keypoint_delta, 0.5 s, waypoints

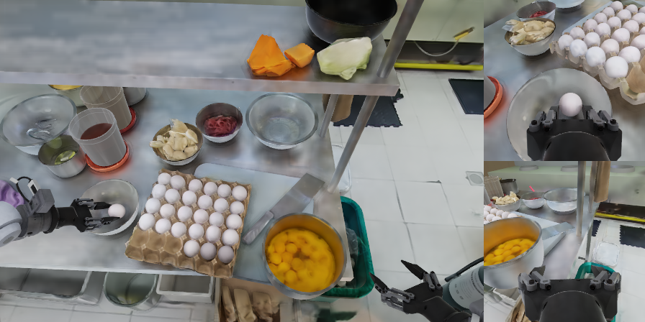R 337 736 221, -29 56 77, 94 3 33, 89. L -383 832 413, 54 72 44, 55 9 -83, 43. Camera 882, 0 81 58, 100 0 0

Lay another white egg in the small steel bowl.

R500500500496500499504500501 L501505502508501490494499510
